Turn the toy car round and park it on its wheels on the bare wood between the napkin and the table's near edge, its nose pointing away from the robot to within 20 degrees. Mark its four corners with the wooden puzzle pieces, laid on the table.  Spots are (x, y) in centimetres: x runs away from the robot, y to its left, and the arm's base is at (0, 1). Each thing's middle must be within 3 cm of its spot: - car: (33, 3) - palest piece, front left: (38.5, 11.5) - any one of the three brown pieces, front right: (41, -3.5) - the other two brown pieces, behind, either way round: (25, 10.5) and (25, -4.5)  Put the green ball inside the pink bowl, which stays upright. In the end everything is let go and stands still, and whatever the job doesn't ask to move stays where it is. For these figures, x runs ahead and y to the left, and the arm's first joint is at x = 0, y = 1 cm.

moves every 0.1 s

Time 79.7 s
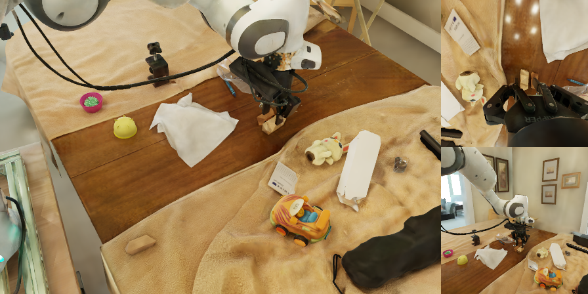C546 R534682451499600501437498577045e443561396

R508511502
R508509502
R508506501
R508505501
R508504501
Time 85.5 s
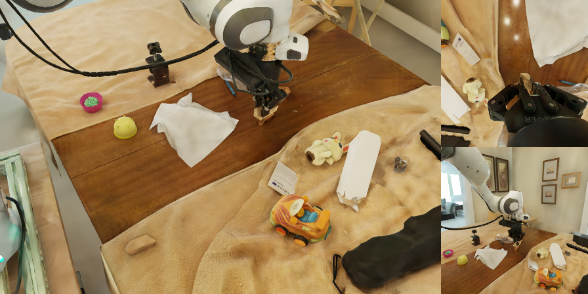C546 R525675450501600500442501581022e436552394

R442486484500508501490
R442487484500509501490
R438488484501510501490
R447488487501509501490
R446487486501509500490
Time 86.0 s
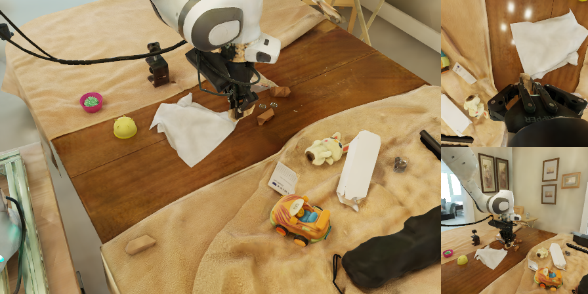C546 R510674447500600499448501585022e427544392

R444487485501509500490
R439488485501510500490
R448489486501508500490
R447489486501509500490
R446489485501509500490
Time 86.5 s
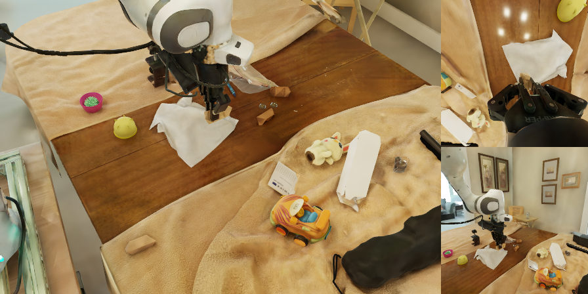C546 R495674444500600499454500589022e418537389

R441490484501510500490
R450490486501509500490
R448491486501509500490
R447492485501509499490
R443494484501510499490
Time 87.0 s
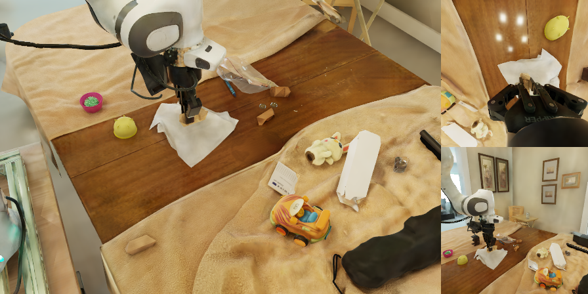C546 R480674442500600499461500592022e409533386

R451493486501509499490
R450495485501509500490
R450498485501509500490
R446501484501510500490
R455500486501509499490
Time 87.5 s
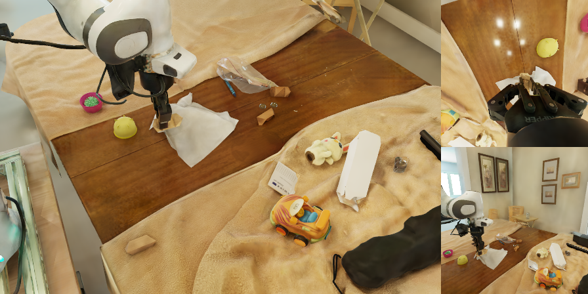C546 R465676439499600499468500595022e402530384

R463508487501508499490
R473514488501507499490
R478518489500507499490
R482519491500506500490
R487518493500505500490
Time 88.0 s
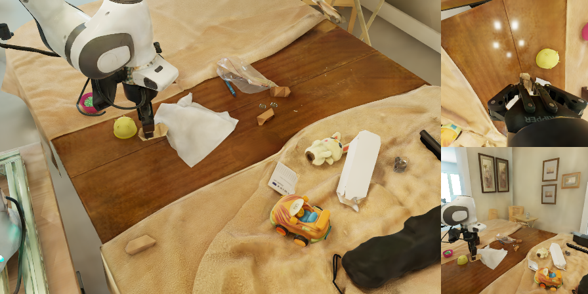C546 R457682437500600500474500596022e401530384

R490516495500503500490
R493513495
R494509495
R495508494
R496507494
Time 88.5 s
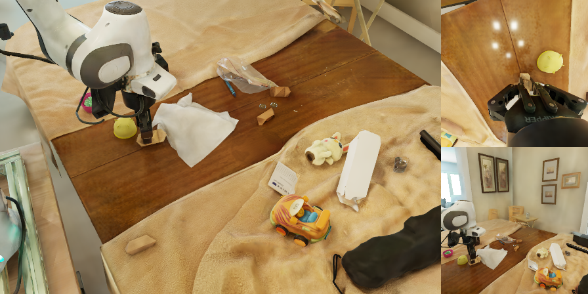C546 R456687437500600501474499596022e405532387

R497508493499503500490
R498508493499503500490
R499506493499503500490
R499503493
R500500494
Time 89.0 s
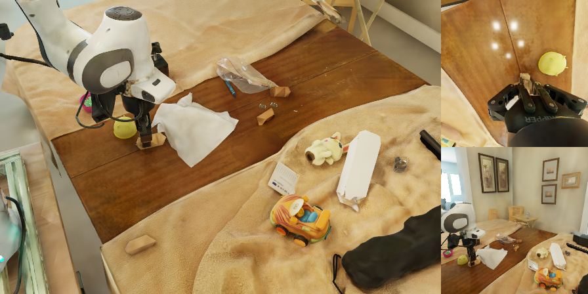C546 R455690437499600501474499597022e407533388

R500499494
R500499494
R500499494
R499499494
R499499495
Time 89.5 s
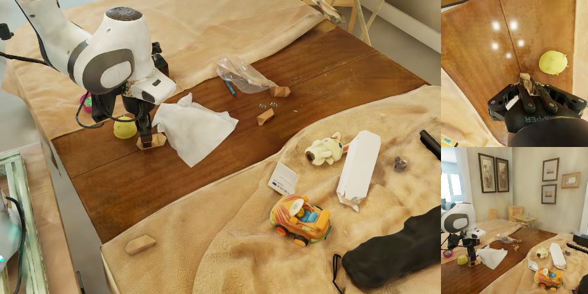C546 R455690437500600501476499597022e407533388

R498499495
R498499496
R497499496
R497499497
R497499497
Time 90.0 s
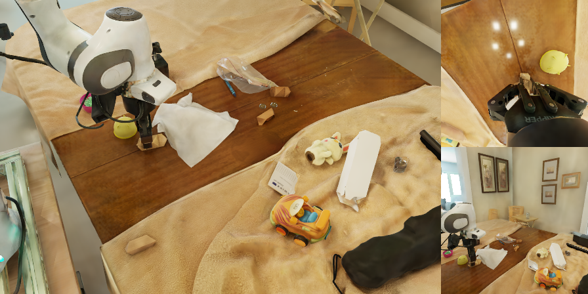C546 R456690436500600500476500597022e407533388

R497499498
R497499499500500500523
R498498500500500500523
R499498501500500500523
R501496502500500499515
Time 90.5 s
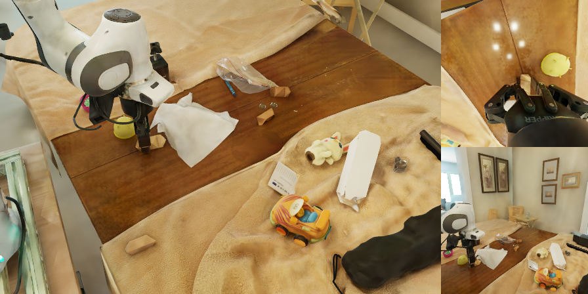C546 R454690435499600500476500597042e406532387

R502480503500500499506
R503464503
R518451511501501499500
R532444521501501499500
R542454528502501500500
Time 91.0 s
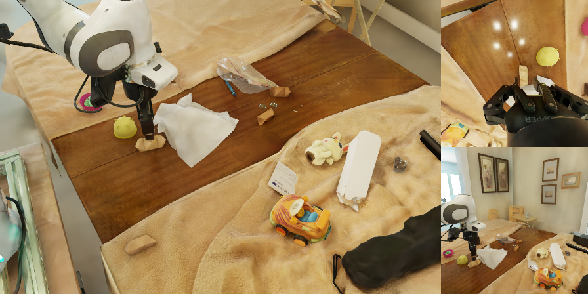C546 R460678437502600499479501598045e399530383

R545468531
R546482530501500502500
R537494523
R539501524501500503506
R543505525501500503506
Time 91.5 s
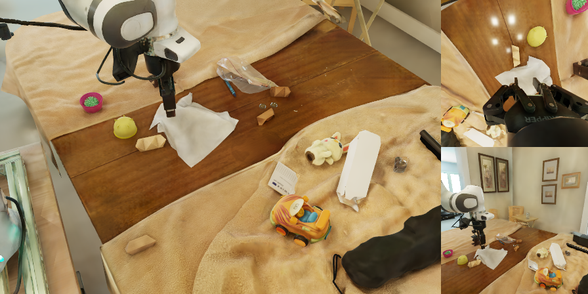C546 R472669445503600500482500598048e401530384

R548505528500500503505
R542505524
R544507525500500502500
R546508526
R549508528500501502500
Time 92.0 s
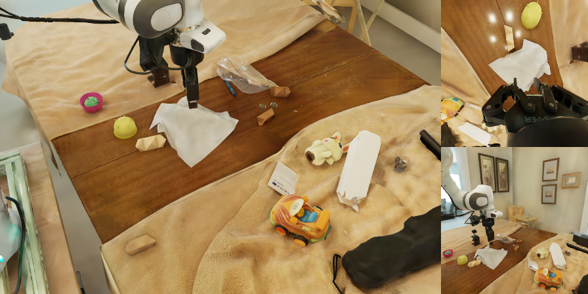C546 R485668452503600501483500599051e410534389

R542508524
R544509525500501502505
R545509526500502502505
R549509529
R542509525
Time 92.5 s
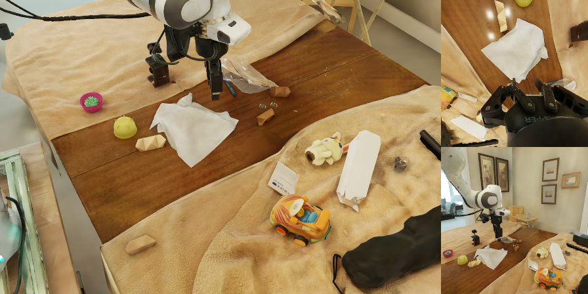C546 R499667460503600501485499599056e419539394

R544510526500502501500
R545511527
R549511529499503501500
R541511525
R543512527
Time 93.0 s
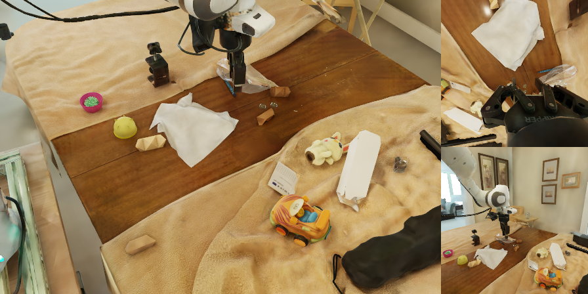C546 R512667467503600501487500599056e428547399

R544512529500502501500
R549512531
R542512526
R543514527500502501506
R543514526500502502506
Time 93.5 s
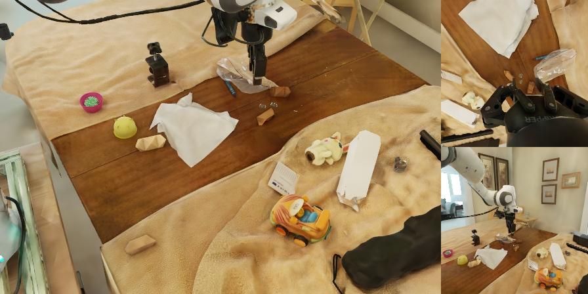C546 R525667474503600501489499599060e435556404

R542514526500502501505
R540514525
R531515521500502501500
R527516518
R523516516
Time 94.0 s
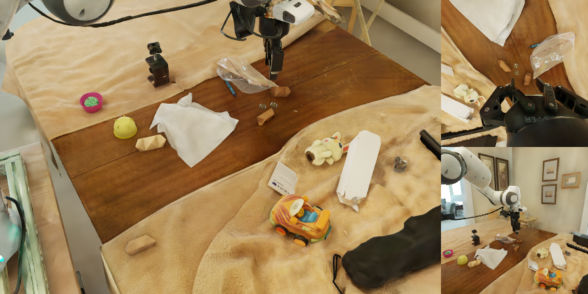C546 R535667480503600501491500600062e441567408

R521516514
R519516512
R517515511
R516515510500501501500
R515515509
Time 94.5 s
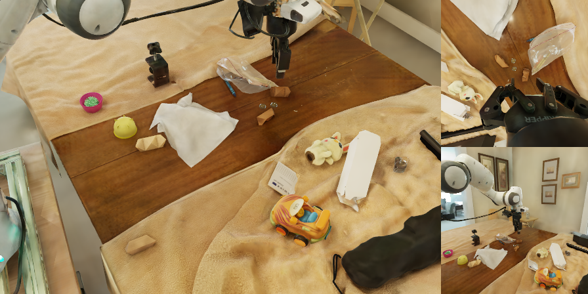C546 R539668483503600501492500600062e444574411

R515515509
R512515507
R510514506
R507513504
R505513503
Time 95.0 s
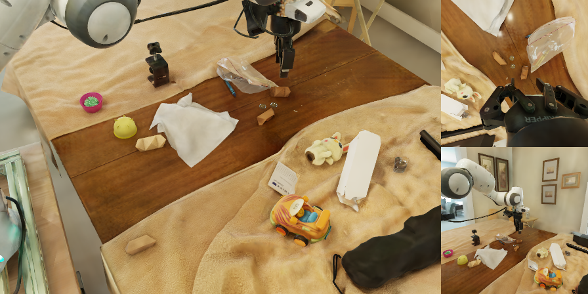C546 R542669484503600501492500600062e446579412

R504512502
R504512502
R504511502
R503508502
R502503502
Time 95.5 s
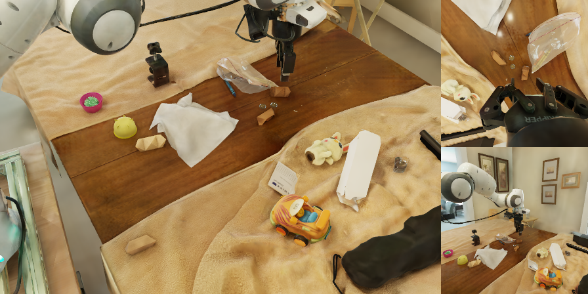C546 R543673484503600500493500600062e447582413

R501499502
R500497501
R499497500
R498498500
R498500499
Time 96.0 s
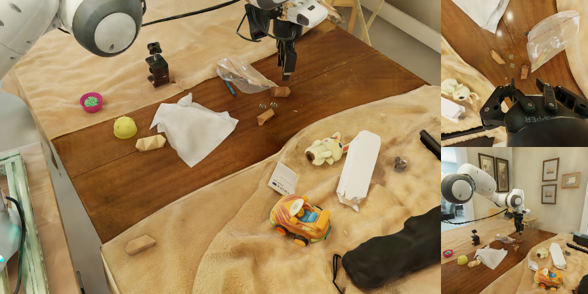C546 R543672485503600500493500600062e447583413

R498500499
R498500499
R498500499
R498500499
R498500499
R498500499
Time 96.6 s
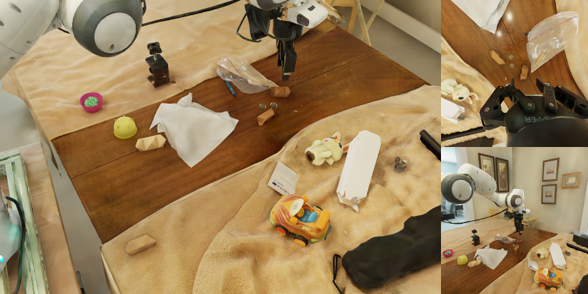C546 R543672485503600501493500600062e447583413

R498500499
R498500499
hold
hold
R499498499
R500498499
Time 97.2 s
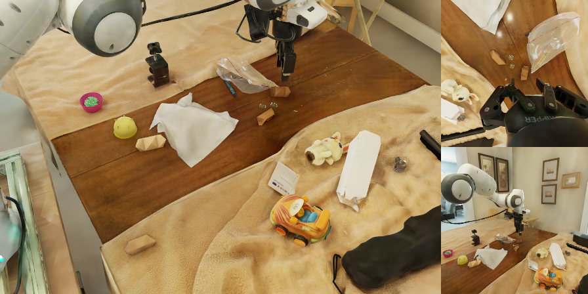C546 R543672485502600500492500600062e447583413

R500498500
hold
hold
hold
hold
hold
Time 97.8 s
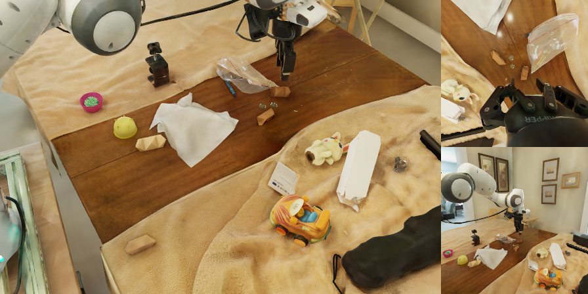C546 R543672485502600500492500600062e447582413

R500515504500504500488
R499526508500506500488
R500529509500507499490
R502533510501507499493
R504532509501507498493
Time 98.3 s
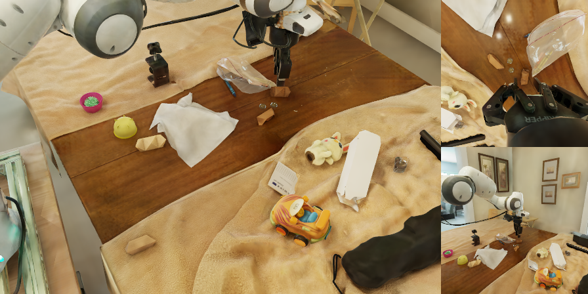C546 R541679485501600500496500600046e447585414

R505529507501507498495
R506525506501506498500
R506521506501505498500
R506517506501504498500
R506513507500504499500
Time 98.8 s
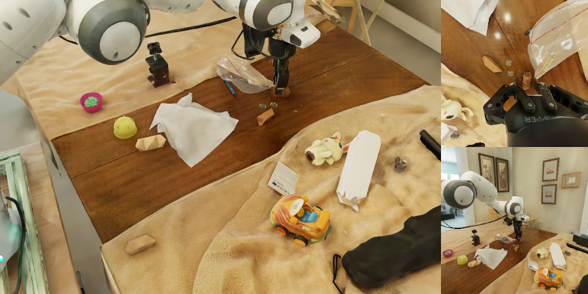C546 R541686485501600500498500600043e448588415

R505512507500504499500
R506512507501503498500
R506513507501503498500
R507514507501503498500
R506512507501503498500
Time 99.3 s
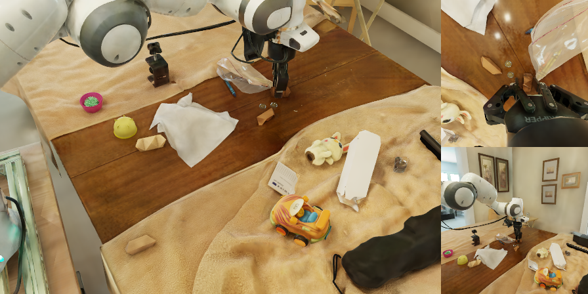C546 R541688485501600500499500600043e448589415

R506510507501503498500
R506507507501503498500
R506506507500503499500
R506506507500503499460
R506505506500503499460
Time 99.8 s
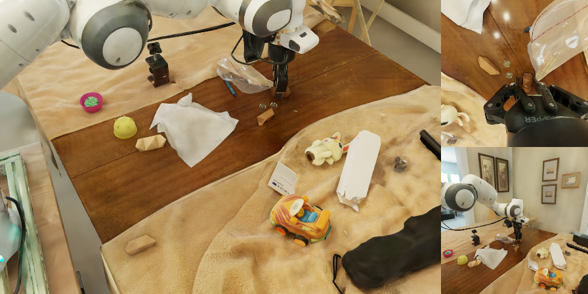C546 R542690486502600500500500600036e448591415

R504504504500502499460
R503501502500501499469
R502499500500500500479
R501499498499500500479
R500499498499500500479
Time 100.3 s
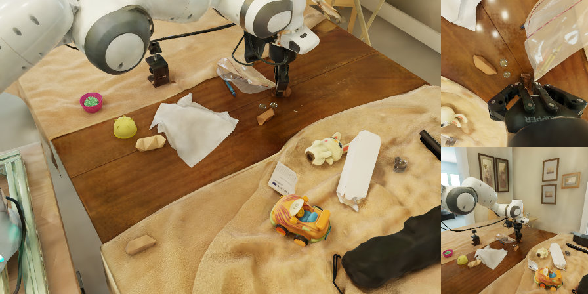C546 R543691488503600501501499600021e448594416

R499499498
R499499498
R499499498
R499499498
R499499498
R499499498
R499499498
R499499498
R499499498
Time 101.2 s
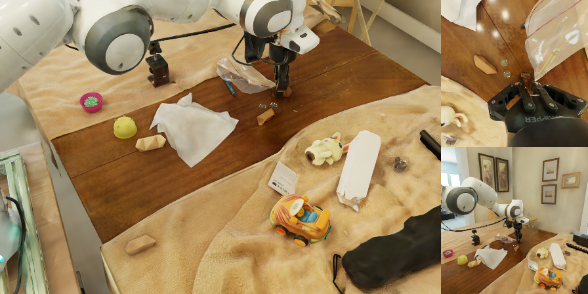C546 R543691487503600500501500600021e448593416

R499499498
R499499499
R499499499
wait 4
R499483500
R499466500
R489453487500497501490
R478447474500495501490
R469458462500493501490
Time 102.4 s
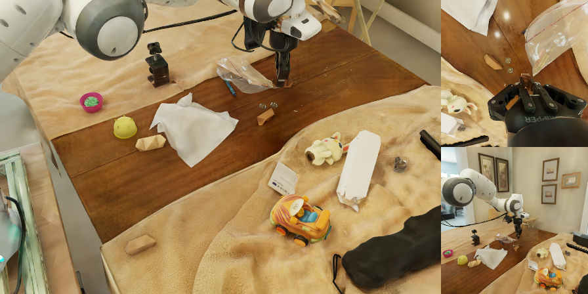C546 R542679485503600499501501600021e446584414

R464470456501491501490
R460483454501490501490
R466492465502492501490
R465496468502492500490
R466496470503491500490
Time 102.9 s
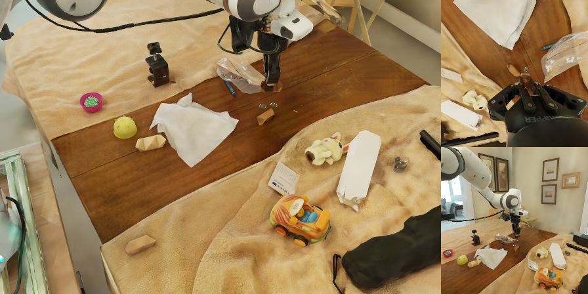C546 R532673469502600498495502600021e440562405

R465496468503490499490
R472495476503491499490
R473494475503491499490
R472493474503491499490
R471494471504490498490
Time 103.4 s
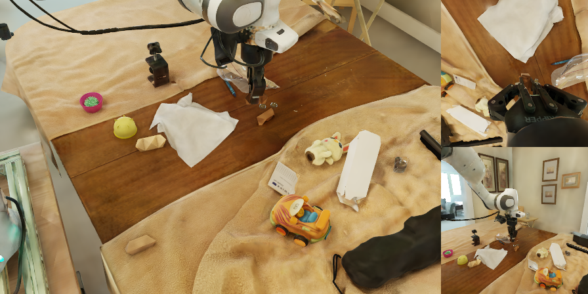C546 R521672457501600497489503599021e433551399

R477494478504491498490
R477494477504491498490
R476494476504491498490
R474495473504490498490
R480494480504491498490
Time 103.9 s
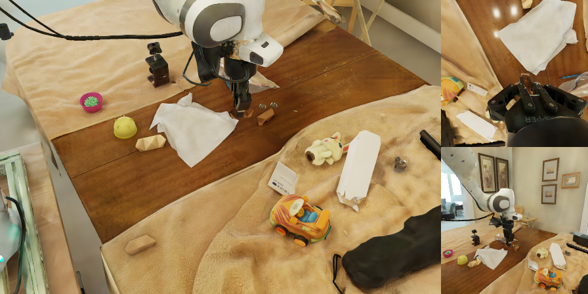C546 R511673444501600497482503598021e426543392

R479494479504491498490
R478493478504491498490
R476493475504491498490
R482493482504492498490
R481493481504492497490
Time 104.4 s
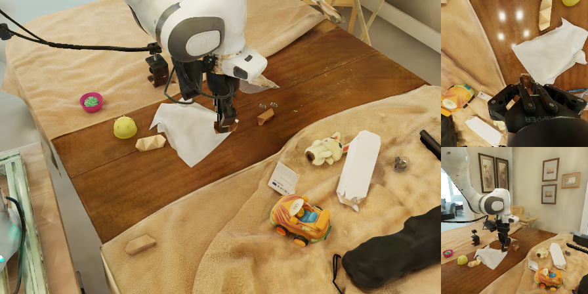C546 R502673432500600497476503597021e419537386

R481493480505492497490
R478494476505491497490
R484493482505492498490
R484494481504492497490
R483494479504492497490
